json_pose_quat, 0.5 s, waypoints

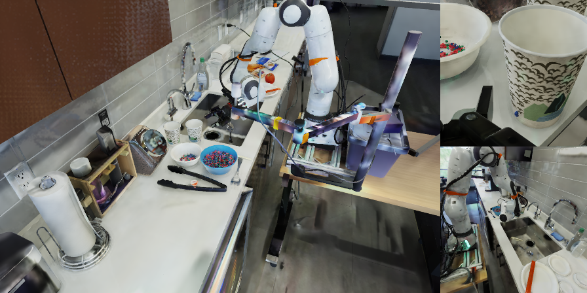R 514 213 100, 63 70 -34, 74 -67 0, 88. Camera -17 1316 868, 31 -74 -60, -92 -38 0
{"arm": {"position": [0.514, 0.213, 0.100], "rotation": [0.233, -0.749, -0.330, -0.525], "gripper": 0.088}}

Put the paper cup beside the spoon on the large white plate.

{"arm": {"position": [0.541, 0.238, 0.073], "rotation": [0.231, -0.753, -0.333, -0.519]}}
